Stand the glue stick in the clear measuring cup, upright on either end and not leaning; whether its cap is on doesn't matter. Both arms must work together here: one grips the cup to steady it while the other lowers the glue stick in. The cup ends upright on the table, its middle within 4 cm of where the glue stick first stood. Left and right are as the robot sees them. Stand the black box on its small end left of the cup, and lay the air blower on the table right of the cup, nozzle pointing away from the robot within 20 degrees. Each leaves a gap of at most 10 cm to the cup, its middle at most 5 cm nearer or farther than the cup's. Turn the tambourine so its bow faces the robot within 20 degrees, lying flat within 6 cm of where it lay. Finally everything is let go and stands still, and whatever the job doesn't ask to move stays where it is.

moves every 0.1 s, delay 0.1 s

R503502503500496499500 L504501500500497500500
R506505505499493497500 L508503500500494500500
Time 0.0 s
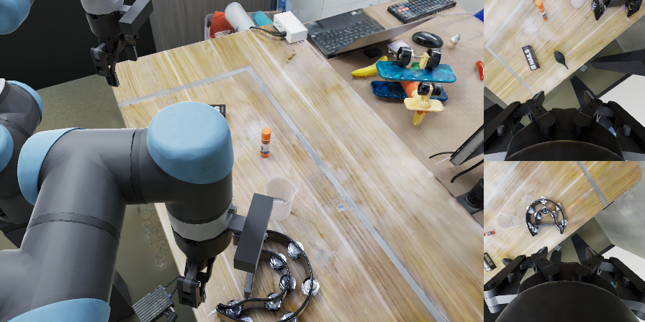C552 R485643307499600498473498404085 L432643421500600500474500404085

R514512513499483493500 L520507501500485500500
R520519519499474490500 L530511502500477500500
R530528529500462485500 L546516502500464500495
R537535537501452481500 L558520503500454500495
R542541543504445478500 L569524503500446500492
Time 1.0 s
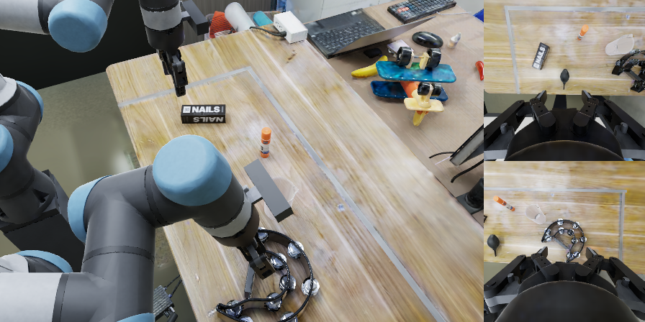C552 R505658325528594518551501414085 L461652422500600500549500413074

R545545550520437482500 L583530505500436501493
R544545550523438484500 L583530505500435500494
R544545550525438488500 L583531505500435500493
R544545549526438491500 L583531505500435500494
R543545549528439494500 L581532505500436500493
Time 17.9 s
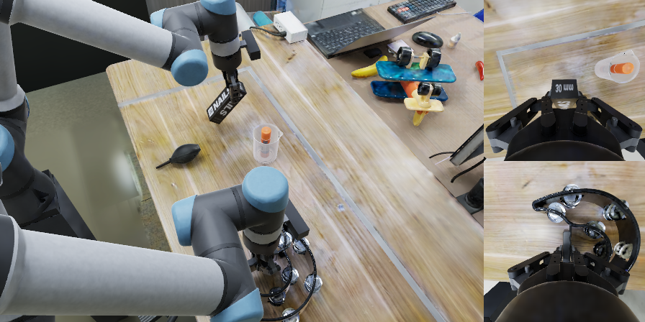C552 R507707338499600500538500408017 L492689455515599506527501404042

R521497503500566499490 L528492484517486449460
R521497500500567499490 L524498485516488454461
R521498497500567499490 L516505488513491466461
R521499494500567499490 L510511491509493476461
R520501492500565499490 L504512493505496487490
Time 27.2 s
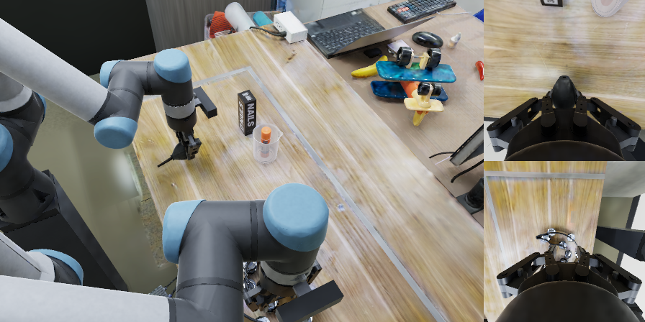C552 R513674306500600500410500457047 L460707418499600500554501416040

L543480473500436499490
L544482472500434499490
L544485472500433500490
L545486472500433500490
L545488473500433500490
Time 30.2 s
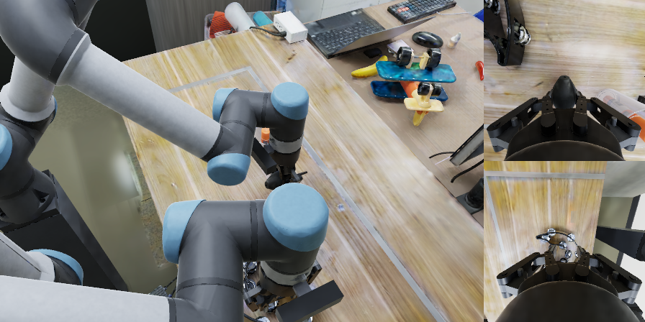C552 R513674306500600500410500457047 L522710393500600500449500586040

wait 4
L500503501
L500506501
L500510501
L500513501
L500514501
L500514501
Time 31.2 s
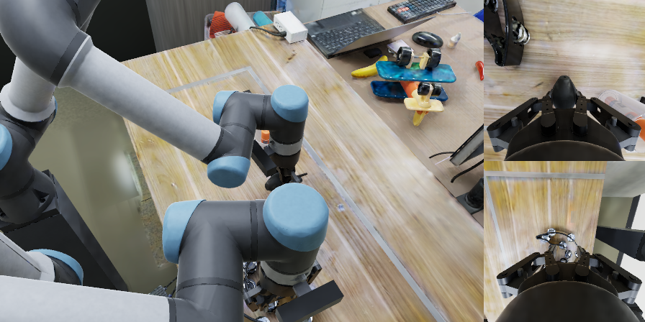C552 R513674306500600500410500457047 L522712393500600500449500586040

L500511501
L500508501
L500504501500501501529
L500502501500501501529
L500501501500500500529
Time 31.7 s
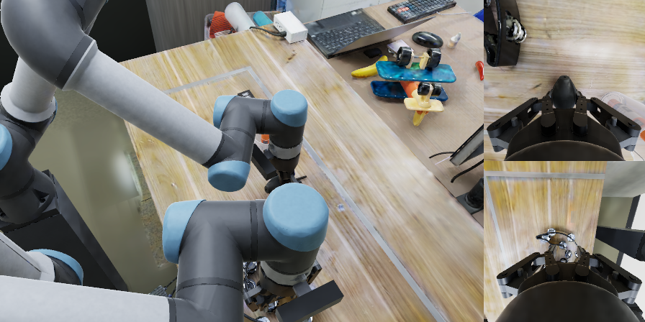C552 R513674306500600500410500457047 L522715393500600500449500586040

L500500500500500500529
L501499500500500500526
L500499500500500500512
L500492500
L500486500
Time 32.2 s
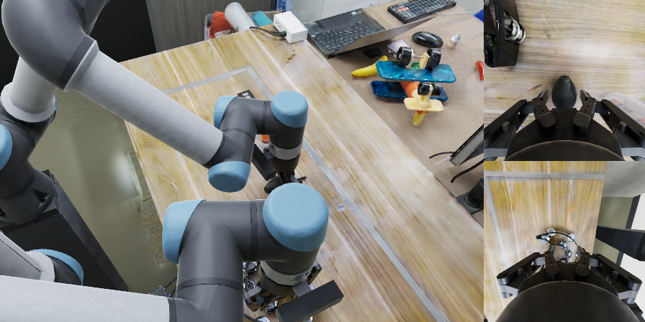C552 R513674306500600500410500457047 L522715393500600500450500586069

L500467500
L501450500
L501432500
L501420500
L501420500
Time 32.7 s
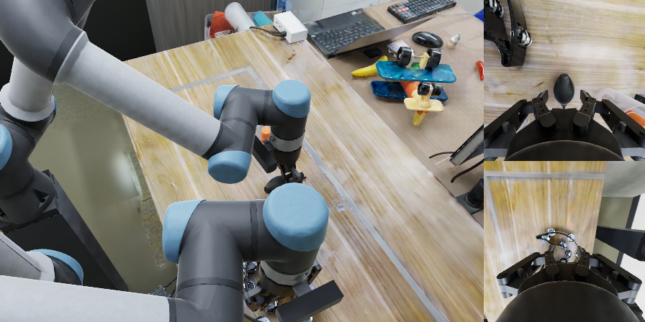C552 R513674306500600500410500457047 L522706393499600500450500586069

L501425500
L500440500
L500453500
L500468500
L500479500
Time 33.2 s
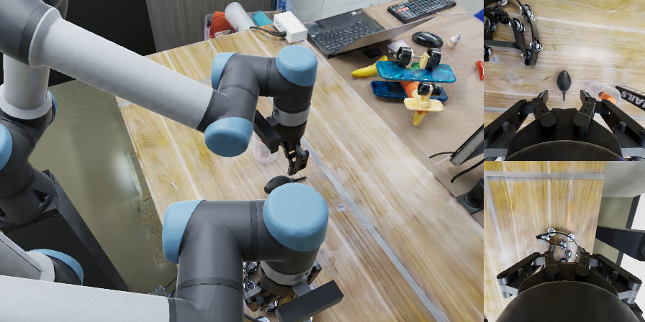C552 R513674306500600500410500457047 L522687393499600500450500586069

L501487500
L501491500
L501494500
L500497500
hold
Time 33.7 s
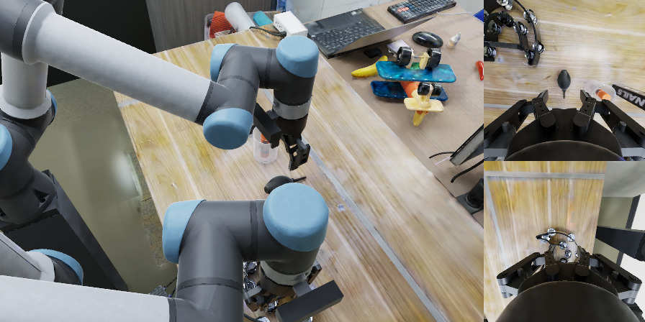C552 R513674306500600500410500457047 L522683393500600500450500586069

hold
hold
L500502500
L500503500
L499502500
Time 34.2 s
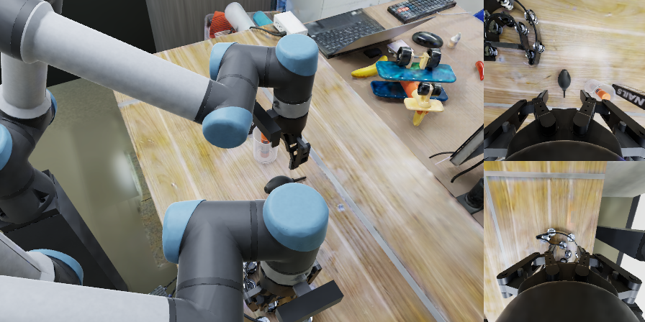C552 R513674306500600500410500457047 L522682393500600500450500586069

L499502500
L499502500
hold
hold
hold
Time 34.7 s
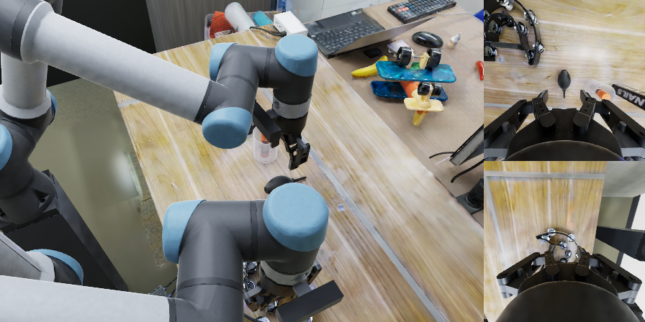C552 R513674306500600500410500457047 L522682393500600500450500586069

hold
hold
hold
hold
hold
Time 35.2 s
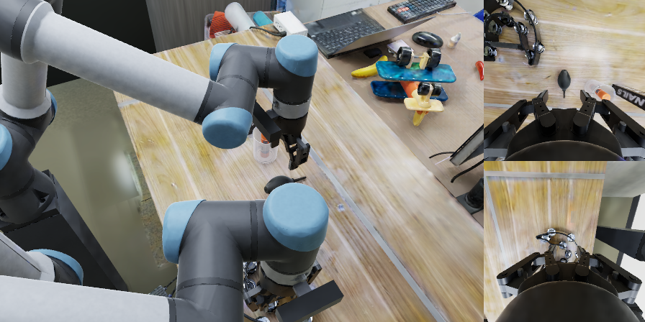C552 R513674306500600500410500457047 L522682393500600500450500586069

done
